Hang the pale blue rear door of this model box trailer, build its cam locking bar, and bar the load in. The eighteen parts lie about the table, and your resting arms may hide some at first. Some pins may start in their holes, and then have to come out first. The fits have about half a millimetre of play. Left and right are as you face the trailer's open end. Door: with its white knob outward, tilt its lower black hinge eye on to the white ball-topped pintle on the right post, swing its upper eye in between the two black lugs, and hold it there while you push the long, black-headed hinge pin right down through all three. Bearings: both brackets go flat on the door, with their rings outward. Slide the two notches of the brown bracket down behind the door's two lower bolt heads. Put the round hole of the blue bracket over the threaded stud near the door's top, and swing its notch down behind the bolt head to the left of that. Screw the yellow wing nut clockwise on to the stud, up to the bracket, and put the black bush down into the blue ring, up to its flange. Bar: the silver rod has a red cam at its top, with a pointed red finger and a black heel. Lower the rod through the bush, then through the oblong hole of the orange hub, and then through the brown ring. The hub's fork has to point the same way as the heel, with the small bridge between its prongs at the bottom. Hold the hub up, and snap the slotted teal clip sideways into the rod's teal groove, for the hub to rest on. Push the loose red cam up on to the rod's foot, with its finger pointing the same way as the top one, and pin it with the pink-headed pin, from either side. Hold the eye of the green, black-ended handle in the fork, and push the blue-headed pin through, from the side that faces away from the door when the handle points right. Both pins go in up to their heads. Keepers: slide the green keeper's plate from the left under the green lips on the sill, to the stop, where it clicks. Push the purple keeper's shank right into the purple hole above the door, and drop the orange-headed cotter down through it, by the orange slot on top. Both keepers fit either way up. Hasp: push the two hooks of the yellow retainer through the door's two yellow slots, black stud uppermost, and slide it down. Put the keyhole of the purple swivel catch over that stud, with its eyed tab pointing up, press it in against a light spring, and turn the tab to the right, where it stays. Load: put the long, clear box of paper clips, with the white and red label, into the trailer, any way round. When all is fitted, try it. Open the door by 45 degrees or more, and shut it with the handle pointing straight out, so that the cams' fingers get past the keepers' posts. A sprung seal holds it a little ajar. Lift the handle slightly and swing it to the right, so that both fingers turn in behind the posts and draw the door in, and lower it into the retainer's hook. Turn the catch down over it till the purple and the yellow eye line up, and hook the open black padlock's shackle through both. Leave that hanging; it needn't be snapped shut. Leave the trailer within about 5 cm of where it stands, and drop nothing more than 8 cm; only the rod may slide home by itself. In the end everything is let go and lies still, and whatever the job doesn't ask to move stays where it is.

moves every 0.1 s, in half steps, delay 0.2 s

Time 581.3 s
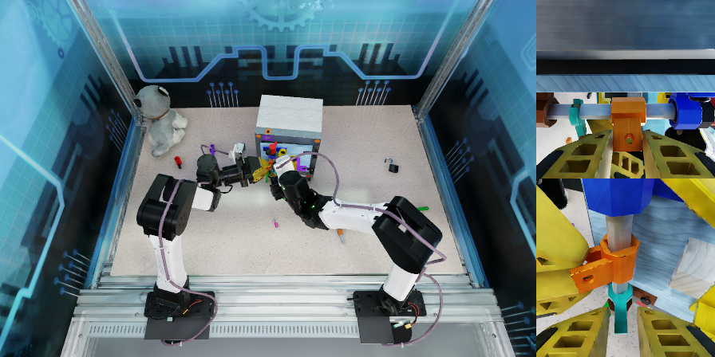C559 R503713383464544582591496541017 L497704382597498524498400500020

hold
R502496492 L500498500500500498480
R503494486 L500498500500500498480
R507490482 L500498500500500498482
R509488475 L500496500500500498482
R514478465 L500496500500500500482
R518468459
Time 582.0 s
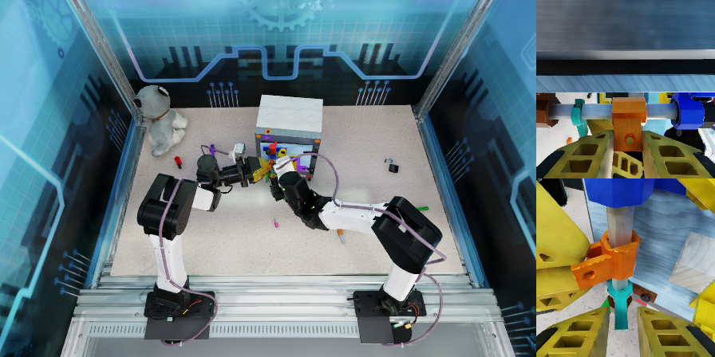C559 R503714382465545582591495541017 L497705382597498524498400500019

R518468461
R518476465
R518488469
R518498471
R518498471
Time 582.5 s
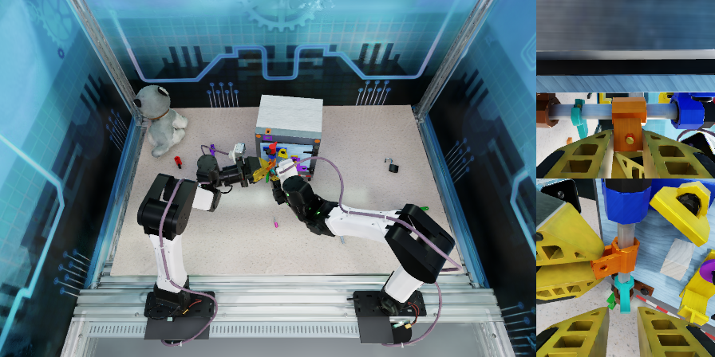C559 R505709377463541583591496542017 L497705382597498524498400500019

R516496471
R516494471
R516492471
R515496477
R513500483
